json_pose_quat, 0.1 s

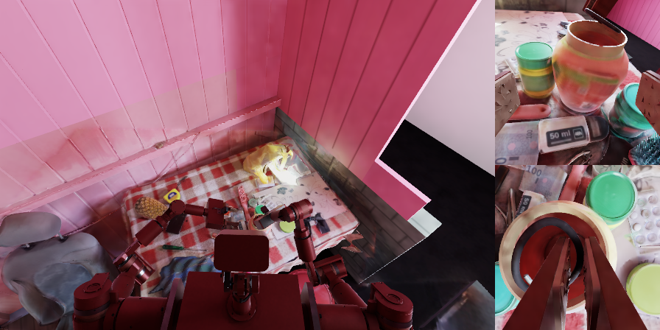R 455 -80 155, 38 27 -88, 58 -82 0, 7. L 463 56 141, 5 -93 -37, -98 -11 14, 73. Camera -80 -17 1224, 63 2 -78, 3 -100 0
{"right": {"position": [0.455, -0.080, 0.155], "rotation": [0.071, -0.925, -0.295, -0.230], "gripper": 0.007}, "left": {"position": [0.463, 0.056, 0.141], "rotation": [0.415, 0.642, -0.522, 0.377], "gripper": 0.073}}

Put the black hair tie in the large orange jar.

{"right": {"position": [0.457, -0.077, 0.150], "rotation": [0.070, -0.925, -0.294, -0.229], "gripper": 0.000}, "left": {"position": [0.465, 0.059, 0.141], "rotation": [0.409, 0.656, -0.513, 0.373], "gripper": 0.074}}
